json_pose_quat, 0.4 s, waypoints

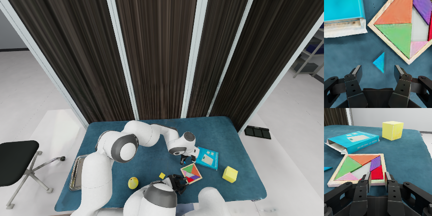R 243 -180 25, 30 -89 -35, -95 -32 0, 26. L 398 -181 43, 1 0 -100, -90 43 0, 58. Camera -47 -15 1090, 69 -1 -72, -2 -100 -1
{"right": {"position": [0.243, -0.180, 0.025], "rotation": [0.331, 0.669, -0.478, 0.463], "gripper": 0.026}, "left": {"position": [0.398, -0.181, 0.043], "rotation": [0.004, -0.533, 0.846, 0.000], "gripper": 0.058}}

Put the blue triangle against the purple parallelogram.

{"right": {"position": [0.240, -0.165, -0.001], "rotation": [0.313, 0.687, -0.486, 0.439]}, "left": {"position": [0.398, -0.181, 0.039], "rotation": [-0.002, -0.534, 0.846, 0.002]}}
